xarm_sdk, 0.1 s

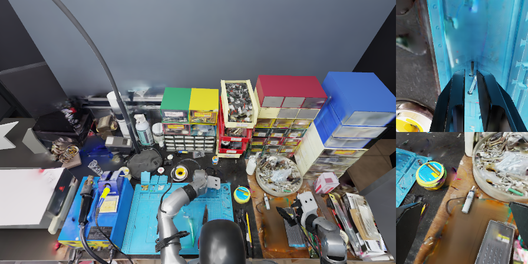R 228 -273 163, 73 35 -58, 38 -92 -7, 82. L 358 55 19, 15 -3 -99, -99 3 -15, 10. Camera -74 66 935, 65 0 -76, 1 -100 0
right.set_servo_cartesian([227.6, -273.4, 163.0, -172.8, -53.9, 16.3])
right.set_gripper_position(850)
left.set_servo_cartesian([358.5, 55.2, 18.8, -171.3, -1.4, -92.0])
left.set_gripper_position(107)

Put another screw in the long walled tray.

right.set_servo_cartesian([227.6, -273.2, 163.0, -172.9, -53.9, 16.4])
left.set_servo_cartesian([336.8, 64.9, 44.5, -172.0, -1.5, -92.0])
left.set_gripper_position(108)
